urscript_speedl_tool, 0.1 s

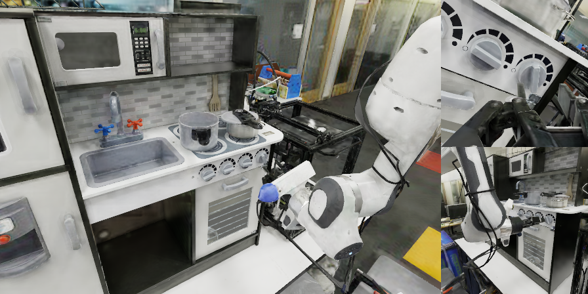R 184 449 696, -32 -1 95, 83 -48 27, 41. Camera 916, 2 48 88, 100 -4 0

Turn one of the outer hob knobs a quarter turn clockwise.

speedl(in_tool([0.006, 0.001, 0.059, 0.11, 0.07, 0.03]), a=5)
rq_move(169)
